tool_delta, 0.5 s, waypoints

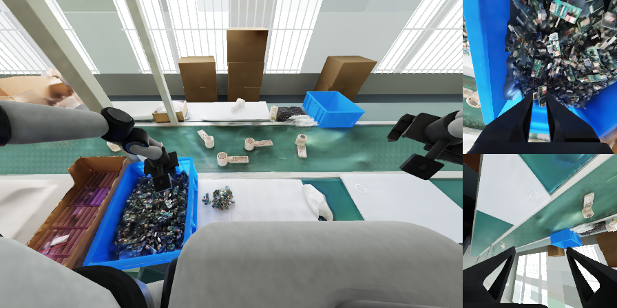R 489 255 275, 41 81 42, -71 0 70, 89. L -228 433 296, 0 100 0, -93 0 -38, 22. Base. Camera 553, 0 72 69, 100 0 0

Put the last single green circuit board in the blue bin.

R500500500 L498505514500500500495 B500500500
